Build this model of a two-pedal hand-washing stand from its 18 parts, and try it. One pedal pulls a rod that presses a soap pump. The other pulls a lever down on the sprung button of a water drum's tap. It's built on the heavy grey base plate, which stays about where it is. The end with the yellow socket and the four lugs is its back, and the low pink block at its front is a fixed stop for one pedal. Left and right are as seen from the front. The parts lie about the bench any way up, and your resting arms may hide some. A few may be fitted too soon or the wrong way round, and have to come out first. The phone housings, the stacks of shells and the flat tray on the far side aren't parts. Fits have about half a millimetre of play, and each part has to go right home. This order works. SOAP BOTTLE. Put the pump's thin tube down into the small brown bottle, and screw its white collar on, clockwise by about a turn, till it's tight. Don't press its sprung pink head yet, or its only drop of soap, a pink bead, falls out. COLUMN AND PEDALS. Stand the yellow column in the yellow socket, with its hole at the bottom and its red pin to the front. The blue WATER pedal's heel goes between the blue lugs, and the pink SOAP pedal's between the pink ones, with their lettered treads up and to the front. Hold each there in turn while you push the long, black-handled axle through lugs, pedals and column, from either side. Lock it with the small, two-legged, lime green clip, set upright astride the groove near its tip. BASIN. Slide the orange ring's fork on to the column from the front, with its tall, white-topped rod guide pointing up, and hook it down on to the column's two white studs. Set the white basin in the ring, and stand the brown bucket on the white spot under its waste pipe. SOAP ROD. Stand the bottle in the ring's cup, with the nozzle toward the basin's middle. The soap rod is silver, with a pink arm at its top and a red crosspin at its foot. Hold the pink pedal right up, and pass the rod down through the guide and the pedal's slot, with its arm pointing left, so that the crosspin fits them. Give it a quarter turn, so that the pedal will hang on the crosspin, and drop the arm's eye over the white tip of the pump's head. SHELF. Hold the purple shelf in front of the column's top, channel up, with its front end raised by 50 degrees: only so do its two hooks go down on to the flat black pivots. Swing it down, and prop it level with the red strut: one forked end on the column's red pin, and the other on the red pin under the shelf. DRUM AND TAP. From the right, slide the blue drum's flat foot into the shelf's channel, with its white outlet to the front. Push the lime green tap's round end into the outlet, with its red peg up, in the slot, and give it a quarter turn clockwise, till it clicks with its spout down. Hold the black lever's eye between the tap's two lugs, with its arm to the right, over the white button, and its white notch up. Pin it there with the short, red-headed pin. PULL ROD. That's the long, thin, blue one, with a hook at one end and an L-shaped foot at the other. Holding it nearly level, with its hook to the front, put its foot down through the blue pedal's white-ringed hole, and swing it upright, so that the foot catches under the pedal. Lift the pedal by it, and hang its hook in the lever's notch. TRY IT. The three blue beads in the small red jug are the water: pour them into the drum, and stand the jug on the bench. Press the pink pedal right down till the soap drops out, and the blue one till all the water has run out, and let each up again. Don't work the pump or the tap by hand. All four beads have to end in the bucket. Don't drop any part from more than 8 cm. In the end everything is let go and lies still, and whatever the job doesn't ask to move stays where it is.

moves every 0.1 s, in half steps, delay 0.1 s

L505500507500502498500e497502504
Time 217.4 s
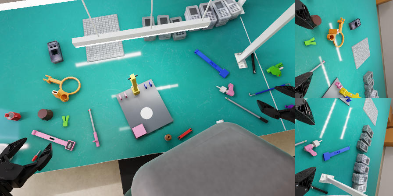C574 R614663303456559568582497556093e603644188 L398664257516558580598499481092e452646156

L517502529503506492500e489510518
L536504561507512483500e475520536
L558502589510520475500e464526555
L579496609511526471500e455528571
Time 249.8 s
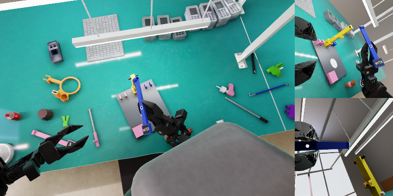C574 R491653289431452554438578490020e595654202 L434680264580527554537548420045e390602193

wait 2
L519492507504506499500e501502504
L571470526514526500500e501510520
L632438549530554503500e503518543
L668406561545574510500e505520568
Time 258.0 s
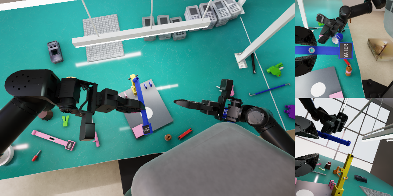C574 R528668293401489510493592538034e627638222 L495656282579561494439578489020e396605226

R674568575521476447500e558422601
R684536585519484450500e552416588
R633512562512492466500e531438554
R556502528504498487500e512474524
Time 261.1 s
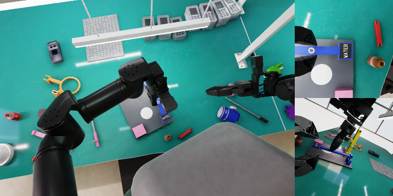C574 R564680307403525495519584551034e638623240 L513704299510598481410501456020e440624259

L497500504
L497500504
hold
hold
hold
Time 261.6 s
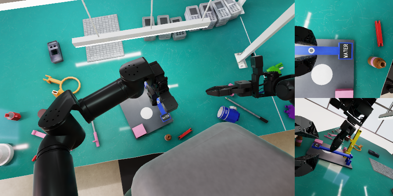C574 R564680307403525495519584551034e638623240 L512704299509598481410500456020e440624259

hold
L500504500
L500510500
L500512498
L501512496
L503512496
L503512496
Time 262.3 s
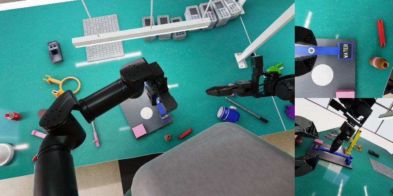C574 R564680307403525495519584551034e638623240 L512706300509598482410500456020e440625259

L503512496
L501510496e499492504
L501510496e499492506
L500506500
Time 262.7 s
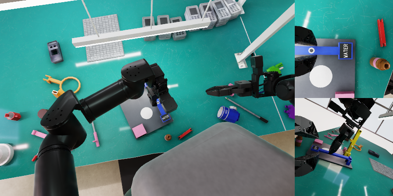C574 R564680307403525495519584551034e638623240 L512708299509598482410500456019e441625259

L500508498
L502508498
L500508498
L501508496
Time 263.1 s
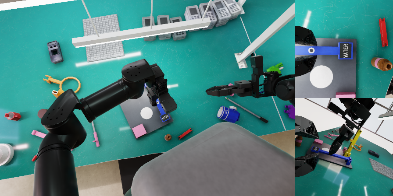C574 R564680307403525495519584551035e638623240 L512709300509598482410500456019e441624260

L503510496
L503510496
L503508496
L501504496
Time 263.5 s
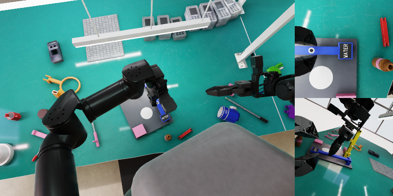C574 R564680307403525495519584551035e638623240 L512710300509598482410500456019e442625260

L501502496
L501502496
L503502496
hold
hold
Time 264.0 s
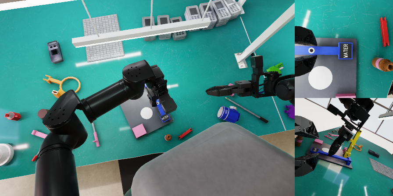C574 R564680307403525495519584551035e638623240 L512711299509598482410500456019e442625260

hold
R500502502502500498500e500502498
R505510507509502497500e497508491
R511518516519504495500e494516479
R521528520528506491500e492526466
R534532524535508488500e489530456
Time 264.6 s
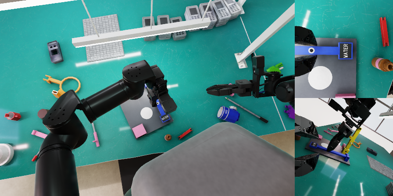C574 R566682310404528500523578559035e637625237 L512711299509598481410500456019e442625259

R553536523539512484500e488530443
R572540519542514479500e486530431
R594544510544516471500e483528420
R618544496543516465500e481522411
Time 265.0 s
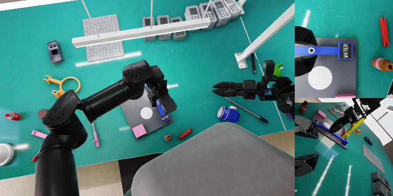C574 R578690315410539517537552577035e634631226 L512711299509598481410500456019e442625259

R638544477538516458500e480514405
R654542454532516453500e479504401
R664536433527512448500e477494399
R670530412517510446500e476486403
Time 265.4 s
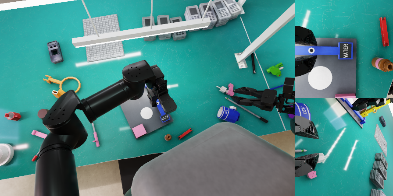C574 R607699309428558538555515582035e630633207 L512711299509598481410500456019e442625259

R664522394511508445500e475480408
R650514386505504448500e476476415
R633506387498502453500e478472427
R609498399497500461500e482474442
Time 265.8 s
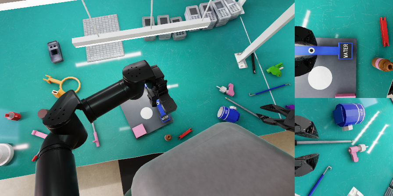C574 R635704291452575545558489581035e625630191 L512711299509598481410500456019e442625259

R579494420495500471500e485478457
R547496449495500483500e490486474
R520496481499500494500e496494489
R507498495
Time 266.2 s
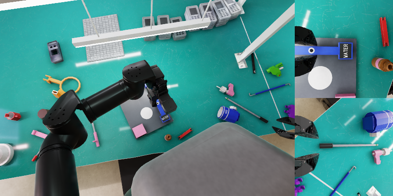C574 R652703276469585543554479581035e623626182 L512711299509598481410500456019e442625259

R503500494
R503500496
hold
hold
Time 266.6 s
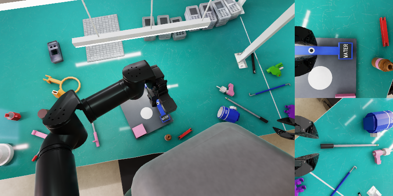C574 R652703275469585543554479581035e622626182 L512711299509598481410500456019e442625259

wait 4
R497510506500500498506
R492520511500500498506
R485526514
R487528514
R492522511
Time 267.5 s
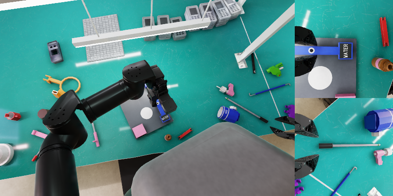C574 R651707277470585543554478581040e622627183 L512711299509598481410500456019e442625259

R492520511
R494524513
R492526513
R492522513
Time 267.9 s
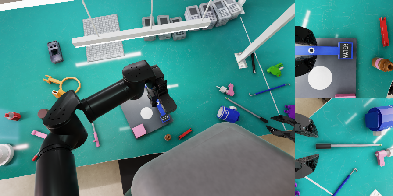C574 R649711279471585543554478581040e622629185 L512711299509598481410500456019e442625259

R492518511
R492516509
R497510506500500502460
R499504504500500502460
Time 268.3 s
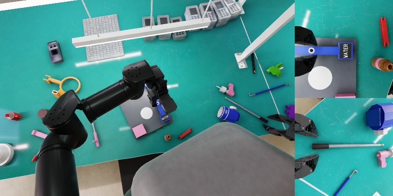C574 R648714280470585543554478581040e622631186 L512711299509598481410500456019e442625259

R499502504500500500471
R498502502500500500486
R498500502500500500486
R498500502500500500486
R498488502
R498476502
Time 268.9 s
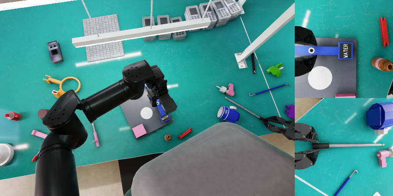C574 R648715281470585543555478581015e622631187 L512711299509598481410500456019e442625259

R502470500
R502470498
R502470498
R502470498
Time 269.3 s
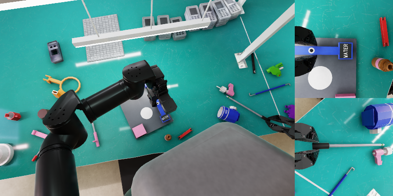C574 R648709281470585543555478581015e622629185 L512711299509598481410500456019e442625259

R502482498
R500494498
hold
hold
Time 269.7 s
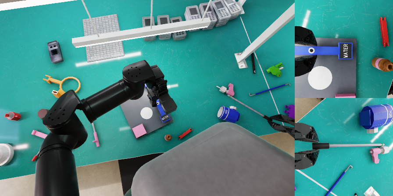C574 R648706281470585543555478581016e621630185 L512711299509598481410500456019e442625259

hold
R470494535509500506490e494514509
R396476618533498520490e476546530
R337446681551494531490e463570552
R354440653544494528490e465560549
R428464575522496514490e483530528
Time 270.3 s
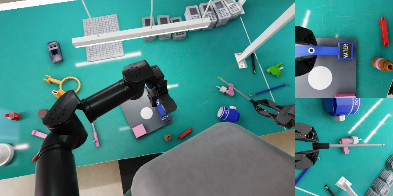C574 R627700304459568560558468575016e617637189 L512711299509598481410500456019e442625259

R482490519506498503490
hold
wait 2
R498504510502500498490e499504508
R488516536507498495490e498514524
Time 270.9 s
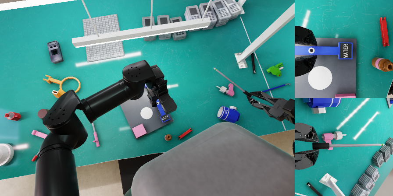C574 R622697310456563564558465574016e615640193 L512711299509598481410500456019e442625259

R467530571516492491490e497526550
R442538604523486486490e497534577
R415542625529480483490e493536598
R385534636534472481490e490534616
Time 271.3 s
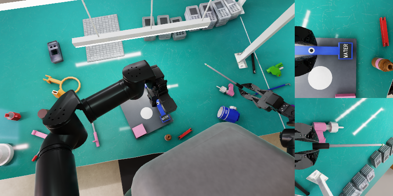C574 R614703326457558569549450572016e615645204 L512711299509598481410500456019e442625259

R359524636536466480490e488524628
R340510625538458480490e489512636
R333502599538450480490e488498638
R344498570534448481490e487484636
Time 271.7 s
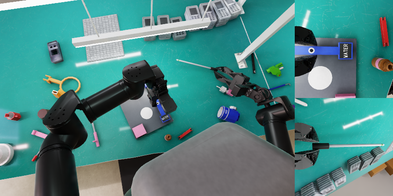C574 R585708351446546571521426564016e613649229 L512711299509598481410500456019e442625259

R363498539527448482490e489472624
R394498516521450485490e491464610
R427500498515456486490e492460596
R461502491508466489490e494464572
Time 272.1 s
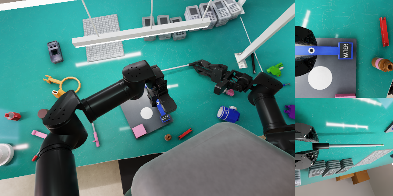C574 R561708357429541557493415552016e611645251 L512711299509598481410500456019e442625259

R480502488503476492490e497470552
R493500495503488494490e499480528
R499500496500494498490e500492510
R499502496
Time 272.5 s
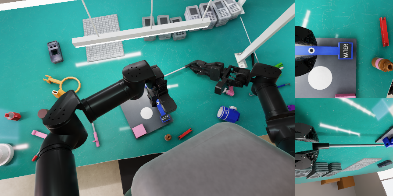C574 R555708355422543545479414545016e610639262 L512711299509598481410500456019e442625259

hold
hold
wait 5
R490500496
R483498491
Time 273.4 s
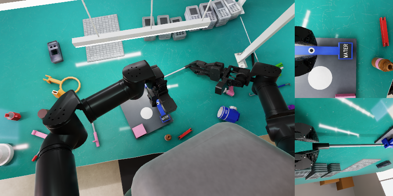C574 R555708355422543544478414546016e610638263 L512711299509598481410500456019e442625259

R483498491
R487500492
R489498494
R487498494
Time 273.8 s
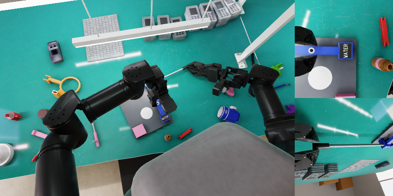C574 R552708353421543544478414546016e610641259 L512711299509598481410500456019e442625259

R489500494
R491498494
R491498494502500498490
R489500494
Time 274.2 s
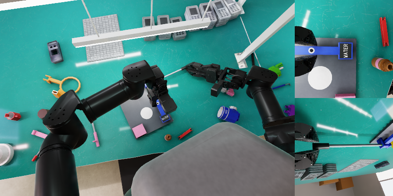C574 R550708352422543545478414545016e610642257 L512711299509598481410500456019e442625259

R487500494
R493500495
R495500495
R496502497
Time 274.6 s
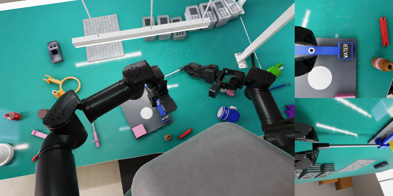C574 R548708351422543545478413545015e609643255 L512711299509598481410500456019e442625259

R496500497
R494500497
R493500495
R493500495
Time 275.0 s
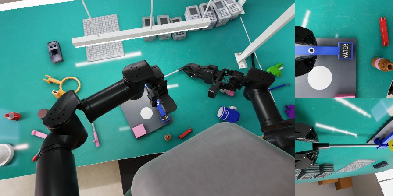C574 R547708351422543545478413545015e609644254 L512711299509598481410500456019e442625259

R495500495
R494500497
R492500497
R494500497
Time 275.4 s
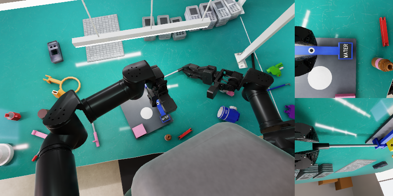C574 R545708350422543545478413545015e609645253 L512711299509598481410500456019e442625259

hold
hold
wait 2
L500500500500500500526
L500500500500500500526
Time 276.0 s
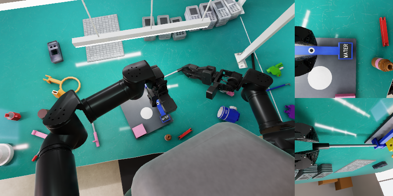C574 R545708350422543545478413545015e609645252 L512711299509598481410500456020e442625259

L500500500500500500522
L500500500500500500509
R492500497 L500488502
R481500491 L497476504
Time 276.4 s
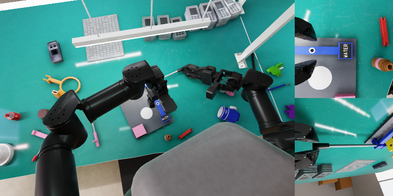C574 R545708350422543545478413545015e609645252 L513711299509598481410500456043e442625260

R476500488 L497470508
R474500485 L495472507
R476500486 L495472505
R476500486 L495472505
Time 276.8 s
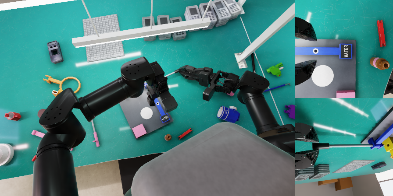C574 R540708348422544545477413545015e608647248 L512705300509598481410500457043e441623260

R476500488 L497482504
R472500487 L498494502
R476498488
R476498486 Le497488506
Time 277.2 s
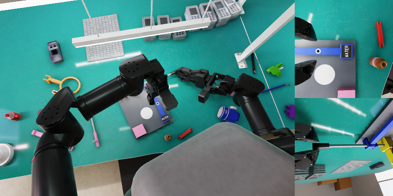C574 R535708345422543545478413545015e606649245 L512702301509598482410500456043e440622261

R476500488 Le497486508
R476500488 L496500501
R478500488
R478500488
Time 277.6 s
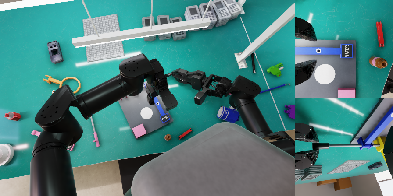C574 R531708343422543545478413545016e605651242 L512702301509598482410500456043e440620261

R480500488
R481500491
R483500491
R483500491
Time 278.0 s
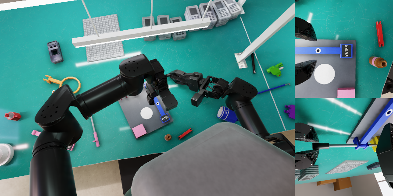C574 R527708341422543545478413545015e603652240 L512702301509598481410500456043e440620261

R485500491
R485500491
R487500494
R487500494
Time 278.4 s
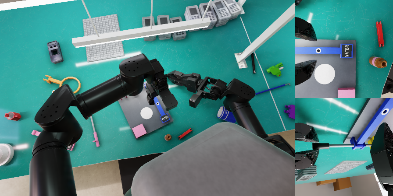C574 R525708340422543545478413545015e602653239 L512702301509598481410500456043e440620262

R489500494
R491500494
R491500494
R489500494
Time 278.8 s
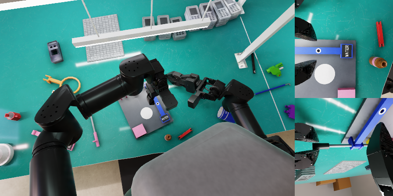C574 R524708339422543545478413545015e602653238 L512702301509598481410500456043e440620262

R489500494
R489500494
R491500494 Le497490504
R491500494 Le497490504
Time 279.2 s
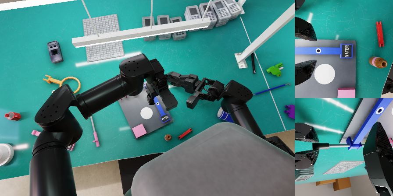C574 R522708339422543545478413545015e601653238 L512702301509598481410500456043e440620262

R489500494
R489500494
R489500494
R493500495
